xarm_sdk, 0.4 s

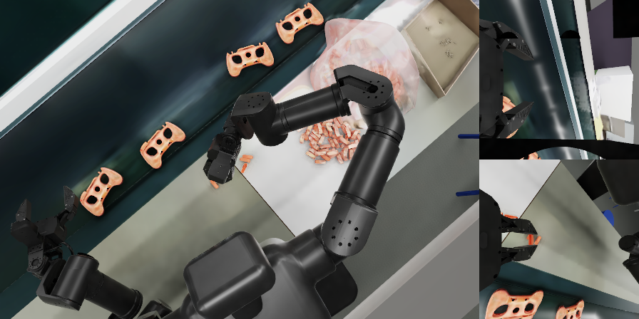R 254 -67 47, -31 41 -86, 80 61 0, 30. L 480 359 111, 78 -17 -60, -23 -97 -3, 108. Camera 211 -120 1350, 4 -2 -100, -54 -84 0
right.set_servo_cartesian([254.4, -67.1, 46.5, 179.9, -30.9, 127.3])
right.set_gripper_position(239)
left.set_servo_cartesian([479.8, 359.1, 111.1, -177.2, -53.3, -15.7])
left.set_gripper_position(850)

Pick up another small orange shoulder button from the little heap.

right.set_servo_cartesian([246.1, -43.1, 43.8, 180.3, -46.0, 115.6])
right.set_gripper_position(193)
